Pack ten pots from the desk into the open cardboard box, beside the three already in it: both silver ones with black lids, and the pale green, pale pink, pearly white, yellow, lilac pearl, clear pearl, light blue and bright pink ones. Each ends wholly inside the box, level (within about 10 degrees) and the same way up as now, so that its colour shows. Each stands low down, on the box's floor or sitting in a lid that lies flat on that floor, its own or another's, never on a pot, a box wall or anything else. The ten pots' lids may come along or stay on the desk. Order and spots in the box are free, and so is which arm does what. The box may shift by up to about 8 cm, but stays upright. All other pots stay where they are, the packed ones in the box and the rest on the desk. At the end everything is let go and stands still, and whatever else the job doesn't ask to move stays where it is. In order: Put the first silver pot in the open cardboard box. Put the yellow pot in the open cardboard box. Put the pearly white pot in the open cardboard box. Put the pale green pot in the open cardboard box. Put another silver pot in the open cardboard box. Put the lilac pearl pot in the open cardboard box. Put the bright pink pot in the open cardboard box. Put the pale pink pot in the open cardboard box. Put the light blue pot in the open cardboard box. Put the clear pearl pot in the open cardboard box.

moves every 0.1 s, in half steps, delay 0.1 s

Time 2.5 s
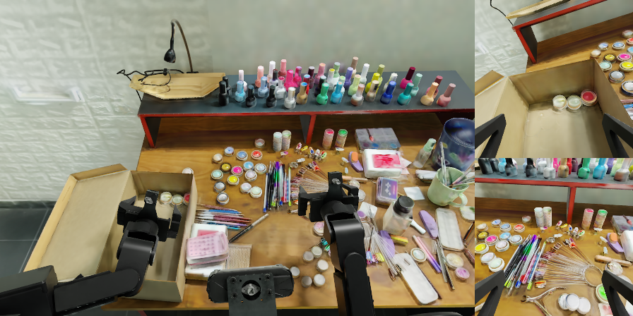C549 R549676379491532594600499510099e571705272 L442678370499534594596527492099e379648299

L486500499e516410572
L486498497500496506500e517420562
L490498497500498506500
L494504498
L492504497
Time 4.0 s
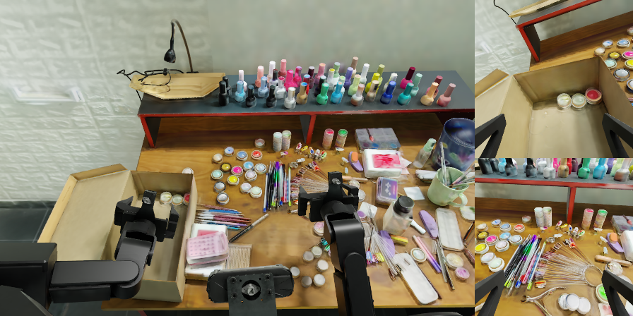C549 R549676379491532594600499510099e571705272 L440678369497535594596528493099e382633311

L525488518482496495460
L548472532479496492466
L557468539473496490487
L562462547473496488500
L554462553475492490500
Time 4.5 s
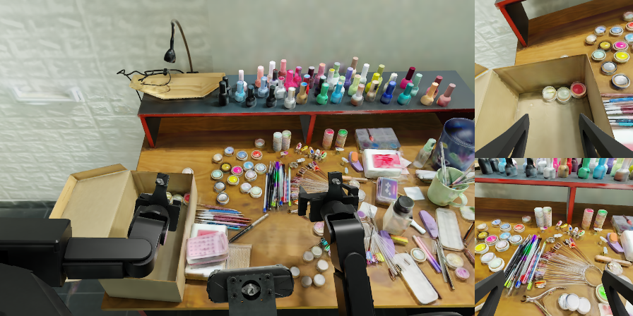C549 R549676379491532594600499510099e571705272 L450677373496556583597521490051e388628320

L546472556473490492500
L547474558473490492500e545480540
L545474562473488490500e547484538
L545478562473488490500
L539478557475488492500
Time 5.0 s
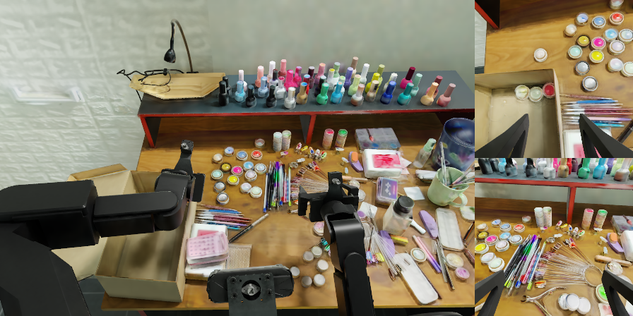C549 R549676379491532594600499510099e571705272 L464673382499579561599510489051e400621330

L532480553481488492500
L522486544483488493500
L508492531490490495500
L506490529494492498500
L506494523490494497500
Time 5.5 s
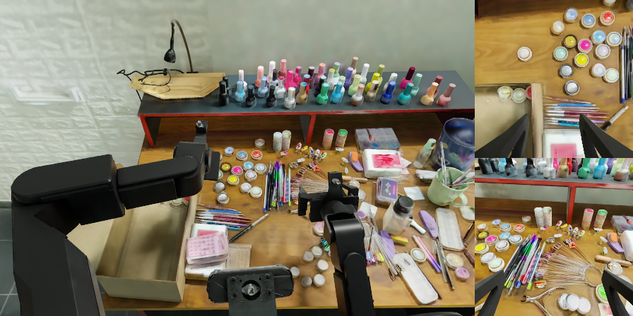C549 R549676379491532594600499510099e571705272 L473670389500588548600504493051e409617337

L512492525490494495500
L508490525492494495500
L504494520492492497500
L504494520494492498500
L508492521494494496500
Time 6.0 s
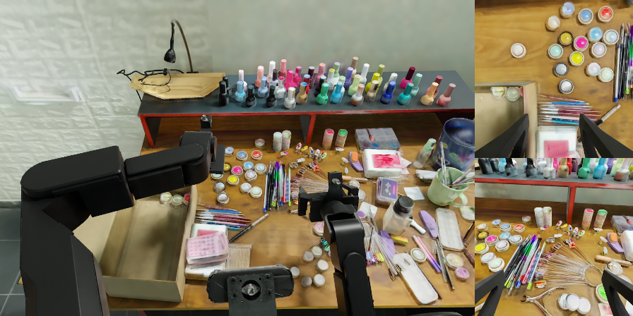C549 R549676379491532594600499510099e571705272 L476670391501592540600502494051e413615339

L505494518494494496500
L499494516496494498500
L495494512
L495496510
L493496507
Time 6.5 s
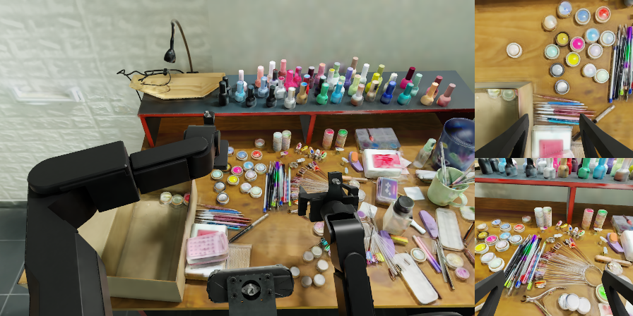C549 R549676379491532594600499510099e571705272 L478669393501593537600500495051e416614340

L495498508
L495498508
L496498506
hold
hold
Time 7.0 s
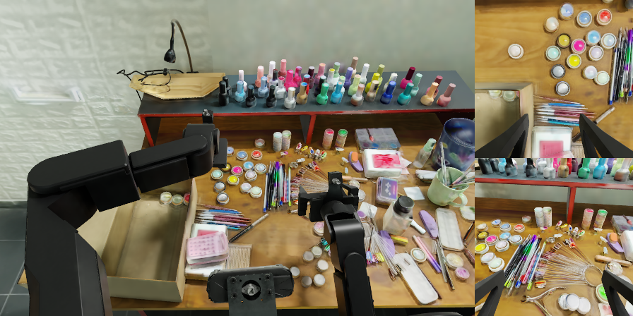C549 R549676379491532594600499510099e571705272 L477669394501593537600500497051e416615340

hold
L504520502496502500500
L510538503490504499500
L514558505484502501500
L516576501480502502500
L514582501480502502500
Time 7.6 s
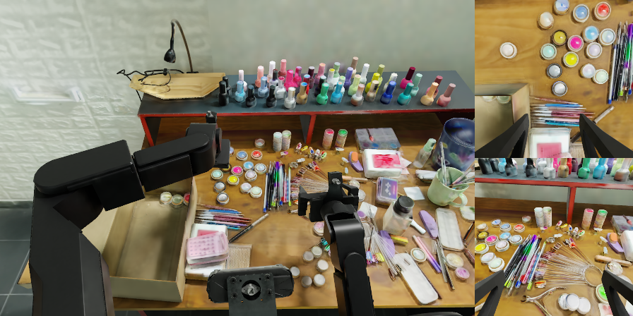C549 R549676379491532594600499510099e571705272 L480674396503595531600499494051e418617341

L508584501480502504500
L502586500478502504500
L502586500478502504500
L498558500488500503500
L496552498488500505500
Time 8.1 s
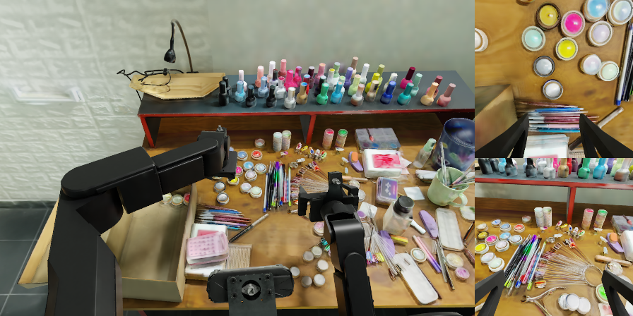C549 R549676379491532594600499510099e571705272 L483690397504599516599498490051e426624343

L498552496486502503500
L498558496486502505500
L497544492492500503500
L495536494494500503500
L498532494492502501500e516502503
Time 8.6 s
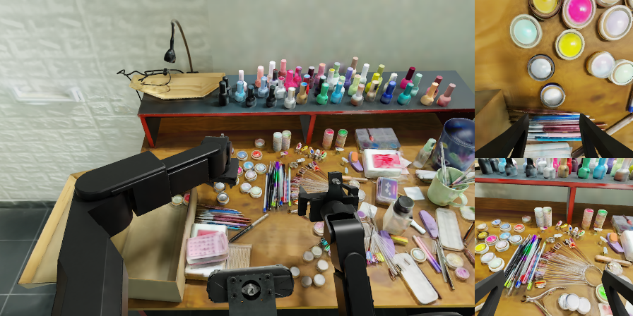C549 R549676379491532594600499510099e571705272 L484698397503600508599498488051e430627344

L498536494492500503500e520502504
L494528500496502506500
L498524500
L494524500496500504500
L497528494494502503500
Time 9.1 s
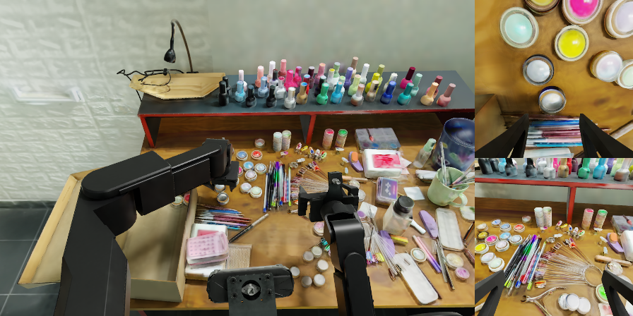C549 R549676379491532594600499510099e571705272 L484702397503600503599498487051e432628345

L499530492494502503500
L499524490
L497518492
L499514492
L499514492
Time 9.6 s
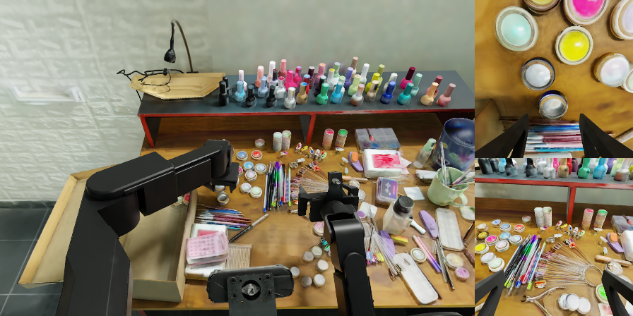C549 R549676379491532594600499510099e571705272 L483705397502600501599498487051e434629345

L499514492
L499514492
L499512492
L500506496
hold
hold
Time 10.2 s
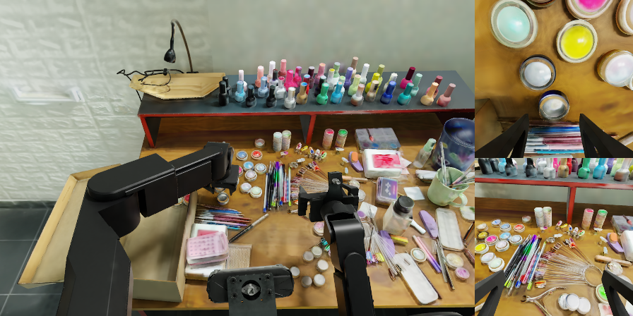C549 R549676379491532594600499510099e571705272 L483706396501600500599499487051e434630345

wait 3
L498504496
L497508490
L499514490
L499518492
L500516496
L496516500
L496514502
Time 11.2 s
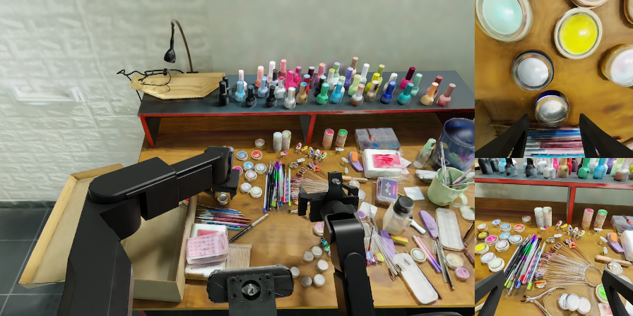C549 R549676379491532594600499510099e571705272 L484710394501600499599499486052e434631345

L496514502
L498508502502498500473
L500504502502500500473
L500500500502500500484
L500502500500500500493
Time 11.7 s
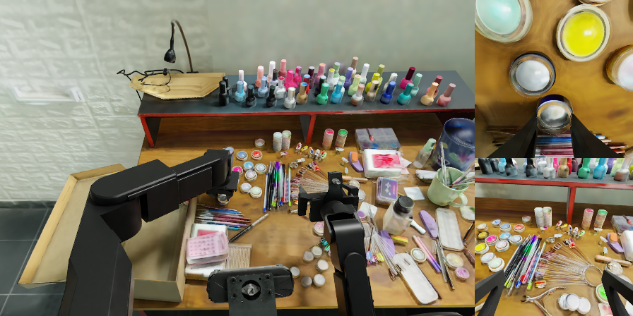C549 R549676379491532594600499510099e571705272 L483712394501600499599499487032e434633344

L500502500500500500493
L500502500502500500493
L500482500500500500469
L500462500
L496428496
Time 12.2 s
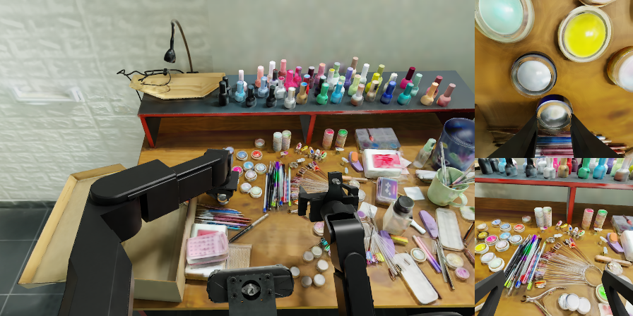C549 R549676379491532594600499510099e571705272 L483711394501600499599499488032e434631344

L495398494
L475380482506502498490e442408495
L463384463e431406486
L456400448504504502490
L461420437500502498490
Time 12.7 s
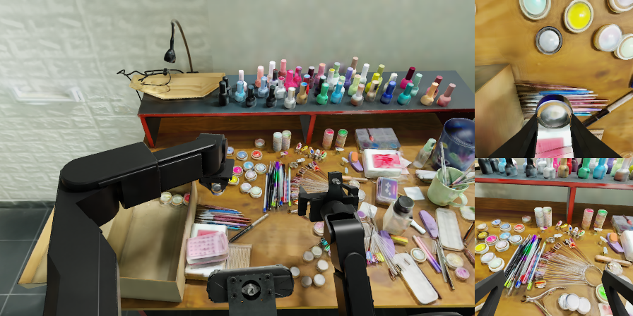C549 R549676379491532594600499510099e571705272 L479690389500600500599500489032e426618344

L479456456
L494476479
L500486496
L502486498
L502486498
